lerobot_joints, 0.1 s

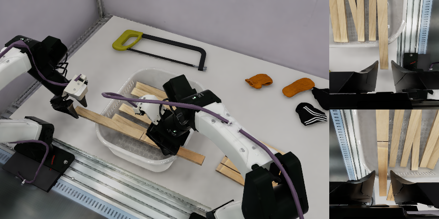R joints 53 72 59 -52 -15 -35, 137 -75 149, 1 50 -87, 100 2 3, 43. L joints 1 51 47 -81 41 91, 130 222 153, 10 -66 -75, -99 -1 -12, 41. Camera -300 -279 904, 56 28 -78, 44 -90 0
{"right_j1.pos": 53.4, "right_j2.pos": 71.5, "right_j3.pos": 58.7, "right_j4.pos": -52.1, "right_j5.pos": -15.3, "right_j6.pos": -34.7, "right_grip.pos": 48, "left_j1.pos": 1.0, "left_j2.pos": 50.5, "left_j3.pos": 47.5, "left_j4.pos": -80.6, "left_j5.pos": 41.3, "left_j6.pos": 91.4, "left_grip.pos": 46}

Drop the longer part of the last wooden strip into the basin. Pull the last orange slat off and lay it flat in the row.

{"right_j1.pos": 53.4, "right_j2.pos": 71.6, "right_j3.pos": 58.7, "right_j4.pos": -52.1, "right_j5.pos": -15.3, "right_j6.pos": -34.7, "right_grip.pos": 50, "left_j1.pos": 1.3, "left_j2.pos": 55.6, "left_j3.pos": 47.5, "left_j4.pos": -80.7, "left_j5.pos": 41.7, "left_j6.pos": 91.9, "left_grip.pos": 46}
